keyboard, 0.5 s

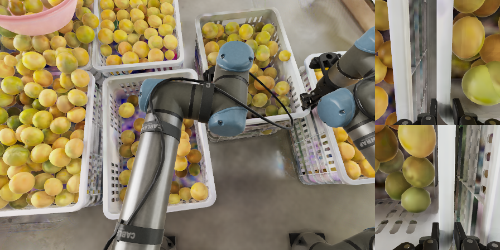R 437 686 280, 2 100 -10, 99 0 14, 21. L 106 677 230, 2 100 -9, 99 0 15, 21. Camera 958, 1 96 29, 100 -1 0

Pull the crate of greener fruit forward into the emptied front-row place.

R> d3 r3 s15 L> d3 r1 s17 x1
